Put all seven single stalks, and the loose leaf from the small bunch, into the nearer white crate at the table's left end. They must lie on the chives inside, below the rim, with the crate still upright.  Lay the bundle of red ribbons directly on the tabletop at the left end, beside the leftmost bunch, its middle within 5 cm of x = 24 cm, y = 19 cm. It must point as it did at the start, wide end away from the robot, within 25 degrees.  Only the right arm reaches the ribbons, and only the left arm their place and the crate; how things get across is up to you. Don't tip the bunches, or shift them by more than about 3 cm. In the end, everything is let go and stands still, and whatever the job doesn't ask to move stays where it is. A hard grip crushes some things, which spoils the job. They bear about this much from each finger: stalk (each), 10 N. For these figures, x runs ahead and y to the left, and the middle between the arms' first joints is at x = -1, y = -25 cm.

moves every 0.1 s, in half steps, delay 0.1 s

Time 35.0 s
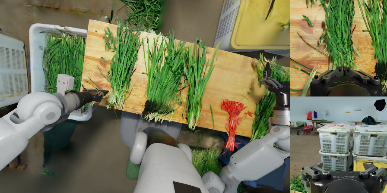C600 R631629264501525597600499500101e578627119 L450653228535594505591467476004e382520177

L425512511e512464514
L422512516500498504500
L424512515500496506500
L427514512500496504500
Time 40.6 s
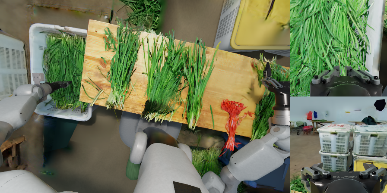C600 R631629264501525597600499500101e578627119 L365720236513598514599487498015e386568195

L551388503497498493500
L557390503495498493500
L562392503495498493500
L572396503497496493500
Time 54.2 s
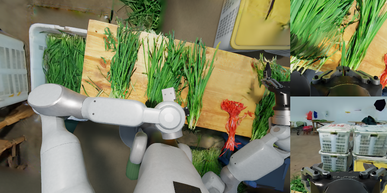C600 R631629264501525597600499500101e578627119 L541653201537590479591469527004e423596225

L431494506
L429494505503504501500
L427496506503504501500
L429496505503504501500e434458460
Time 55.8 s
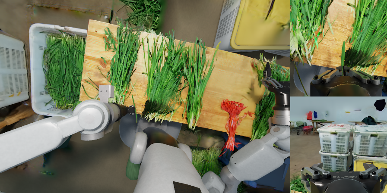C600 R631629264501525597600499500101e578627119 L482650206530594483595471511004e382544194

L423504501501504504500
L421506502501506504500
L423504501501506504500
L421506502501504504500e514422481
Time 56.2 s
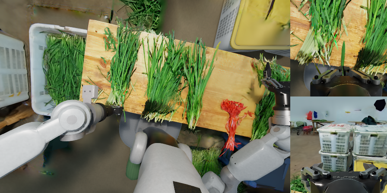C600 R631629264501525597600499500101e578627119 L468650207528594483596472506004e381528187

L421506502503504503500e516422487
L421504506504506505500
L421506502501506504500
L421510502501504504500
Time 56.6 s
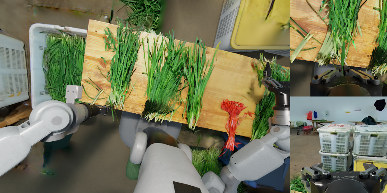C600 R631629264501525597600499500101e578627119 L453651207526595485596473501004e384515183

L419512502501504504500e521452504
L423512501501506504500e523454514
L421512506504506505500
L422512505503506503500
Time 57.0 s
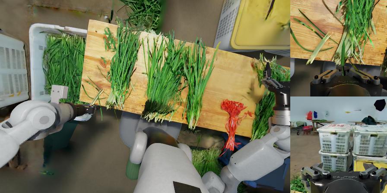C600 R631629264501525597600499500101e578627119 L438653208524596485597475496004e388506183

L421516502501506504500
L419518502500506504500e517480532
L421518502500506504500e519480542
L419520509502508506500
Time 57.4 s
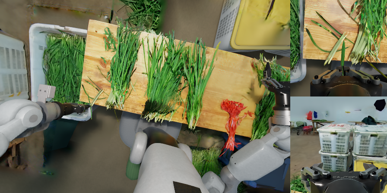C600 R631629264501525597600499500101e578627119 L424656208522596485597476490004e390503185

L421522508501506504500
L424526503501506504500
L424530505501508504500e503512533
L428532503500508504500e502516538
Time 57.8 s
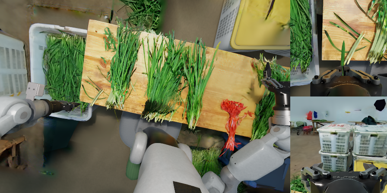C600 R631629264501525597600499500101e578627119 L409660210519597485596478484004e390504189

L426530508500508504500
L430534509501508504500
L429540507500508504500
L432540504500508504500
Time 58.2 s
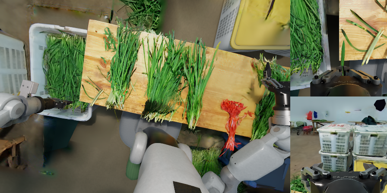C600 R631629264501525597600499500101e578627119 L396667211516597485596481478004e389509194

L434542507500508504500
L437546508498508505500e490548517
L440550507498508505500e489552515
L442552511500510506500
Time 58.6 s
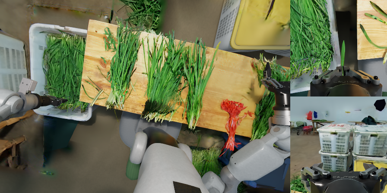C600 R631629264501525597600499500101e578627119 L384675212513598483594483472004e386519197

L445554509500510506500
L450556509498508505500
L452558509498508505500
L455562512498508505500
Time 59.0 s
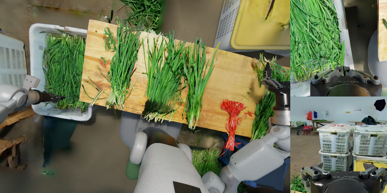C600 R631629264501525597600499500101e578627119 L374686214508598481593486465004e383531196

L458562508496508506500
L462564513499508507500
L465566514499506507500
L470568510496506506500
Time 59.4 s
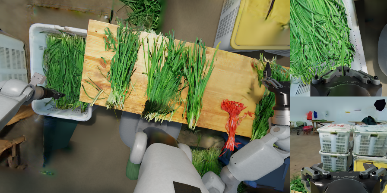C600 R631629264501525597600499500101e578627119 L367699216502598479591489459004e382547194

L472568511496506506500
L477570512497506508500
L478570509497506508500
L483570505496506506500
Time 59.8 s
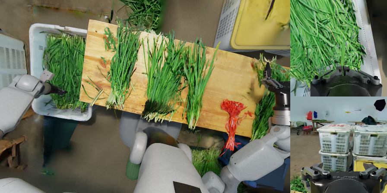C600 R631629264501525597600499500101e578627119 L363713219497597476588492454004e385566192

L481570506497506508500
L485566506497506508500
L489542500498502505500
L489534500497502503500
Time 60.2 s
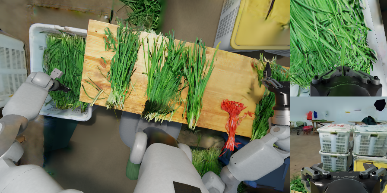C600 R631629264501525597600499500101e578627119 L361727220492596474587494450004e391581195

L487532501495504504500
L498536501
L493526499498500505500
L490520497
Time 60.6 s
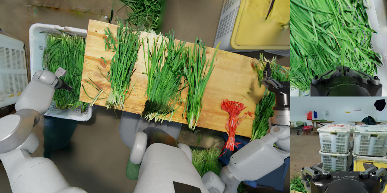C600 R631629264501525597600499500101e578627119 L360733221490596473586495449004e397589198

L495518498499502503500
L497516497
L497514497499502503500
L497514497
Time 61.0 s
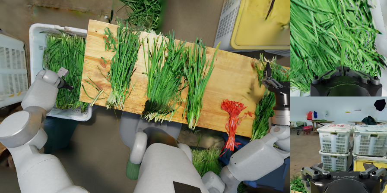C600 R631629264501525597600499500101e578627119 L360736222488595473585496448004e401594199

L497514499496502501500
L497508497e517512515
L495504498
L491498493
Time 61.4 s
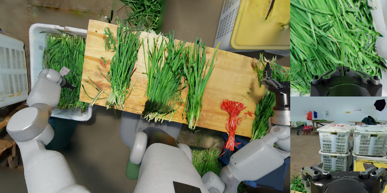C600 R631629264501525597600499500101e578627119 L360739222487595472585496448004e404597201

L499500496
hold
L499500496
hold
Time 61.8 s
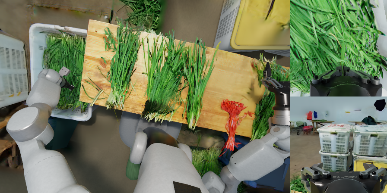C600 R631629264501525597600499500101e578627119 L359739222487595471585496447004e404596202

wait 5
L500498500500500500512
L500496500500500500512
L504450505505494496510
L512406508509488490500
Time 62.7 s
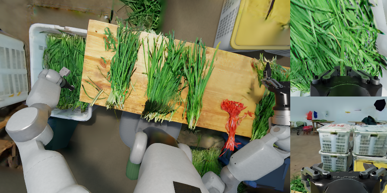C600 R631629264501525597600499500101e578627119 L360737221487595471585496448014e402593200

L519382514512488487500
L545388514510488483500
L549388510510488483500
L546388514512488487500
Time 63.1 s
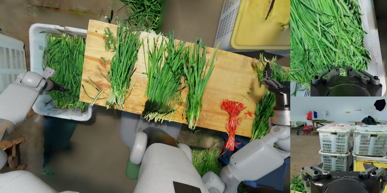C600 R631629264501525597600499500101e578627119 L362718222497597476590492456016e387571194

L555392508510488487500
L563394507508488488500
L569398505506488489500
L574402501506488489500
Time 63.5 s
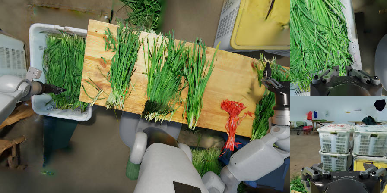C600 R631629264501525597600499500101e578627119 L372692225508599485594487467016e382541194

L583410497506486489500
L588416495504486490500
L598426497504488490500
L601434498505488491500
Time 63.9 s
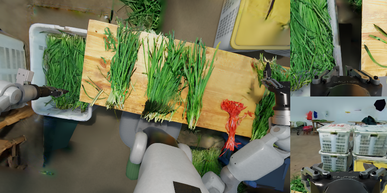C600 R631629264501525597600499500101e578627119 L386676225516598491595482476016e385522196

L591450496504490494500
L580462496502494495500e519456505
L572468497500494496500e518464508
L571472499500494496500
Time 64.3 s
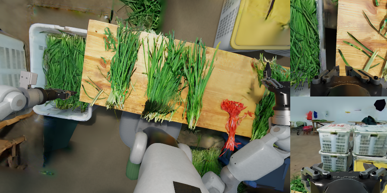C600 R631629264501525597600499500101e578627119 L405665225521598495596479483016e389509195

L575476498500494496500
L573476499500496496500
L575478500500496496500
L575482500501494497500e510488509
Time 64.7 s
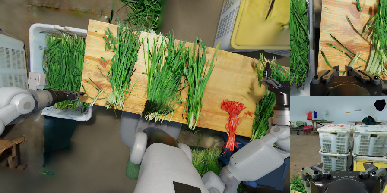C600 R631629264501525597600499500101e578627119 L418660224523597496596477488016e391505195

L577484499500496496500e509490511
L575488498499496496500
L575490498
L578492496499498496500
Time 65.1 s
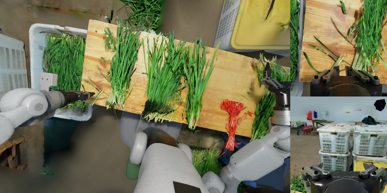C600 R631629264501525597600499500101e578627119 L432658224525597497597475492016e392505196

L580492496499496496500
L579494498e492526512
L581496498499498496500e490530513
L578498496499496496500
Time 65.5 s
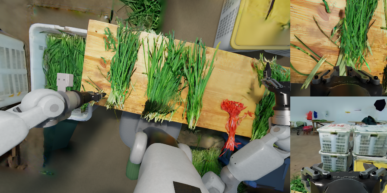C600 R631629264501525597600499500101e578627119 L447657224526597496596474495016e390510197

L578498496
L578496496499498496500
L579496498498496494500
L577498499
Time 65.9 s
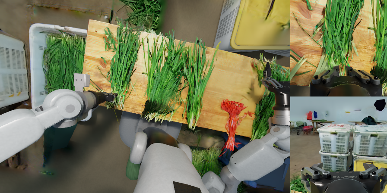C600 R631629264501525597600499500101e578627119 L462657223527596496596473498016e386523197

L576496497499498496500
L580496496499496496500
L579496498
L581494498499496496500
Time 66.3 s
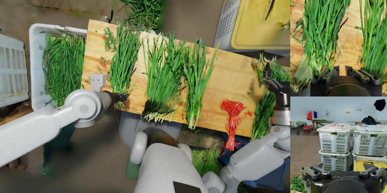C600 R631629264501525597600499500101e578627119 L474658222527596495596473500016e382543194

L579494498
L581496498499496496500
L578498496
L576498495499496496500
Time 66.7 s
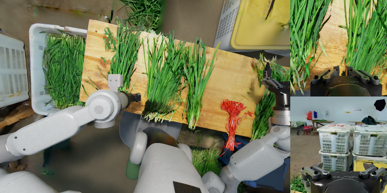C600 R631629264501525597600499500101e578627119 L491657222529596495596471504016e388575192

L574500496
L572502497497496499500e555562545
L572502497e557548557
L569502496497496503500
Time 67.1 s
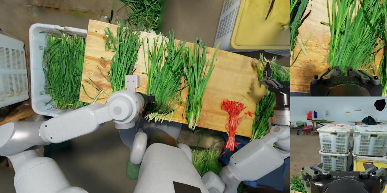C600 R631629264501525597600499500101e578627119 L507657221530595495595470507016e399592197

L571502493
L574502496497498499500e562532553
L572502497498496501500e559516560
L566504497
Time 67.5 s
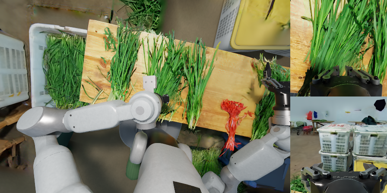C600 R631629264501525597600499500101e578627119 L521657220529595494595471510016e413602207

L569504494496498501500
L569504496497496503500e570510556
L570504498499496503500e569494565
L569506494497498503500
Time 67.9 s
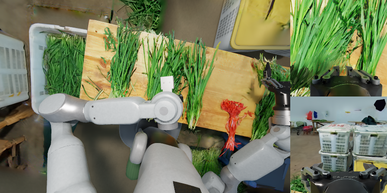C600 R631629264501525597600499500101e578627119 L536658219528596493595473513016e427605217

L569506494496496506500
L563504496498496505500e570488551
L537504500
L530506499499498503500
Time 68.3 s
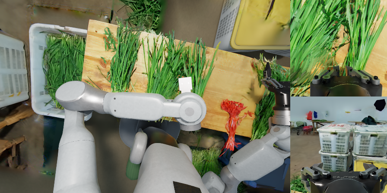C600 R631629264501525597600499500101e578627119 L549658218526596492596475515016e441604227

L532504498e538478536
L532502498499498503500e538466545
L522504502
L521504498500500504500
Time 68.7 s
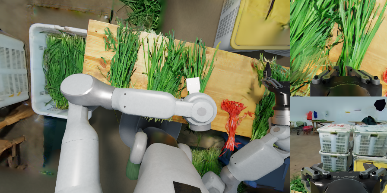C600 R631629264501525597600499500101e578627119 L554659217525596492596476517016e447601233

L515502500e525472529
L514500503499498503500e519462536
L510502504
L513504501
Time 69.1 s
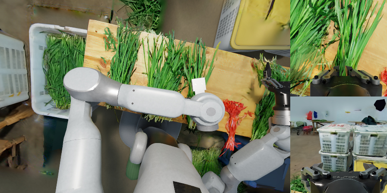C600 R631629264501525597600499500101e578627119 L559659216523597491596478517016e452596238

L513502499e516478519
L507500501e512478519
L501500504
hold
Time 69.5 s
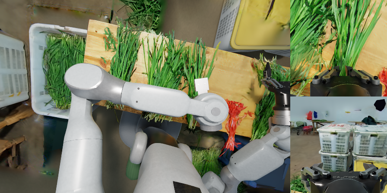C600 R631629264501525597600499500101e578627119 L561659216523597491596479517016e456594240

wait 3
L509520496502498510500
L517538493503498518500
L515530494503500512500
L505530502502498506500e525484514
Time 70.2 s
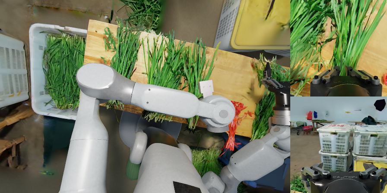C600 R631629264501525597600499500101e578627119 L563664215516598492597485518016e462594241

L503530501501498504500e518482512
L503530501
L503524501500500504500
L502520499
